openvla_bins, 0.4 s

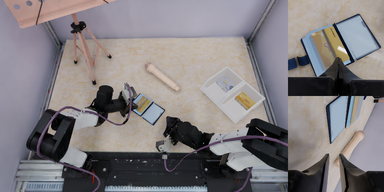R 116 117 976, -61 -23 76, -44 -70 -57, 19. L -41 49 1004, 83 -13 54, 44 76 -48, 0. Camera 962, -3 -48 -87

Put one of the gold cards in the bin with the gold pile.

128 128 128 128 129 128 51 127 127 130 128 127 128 0
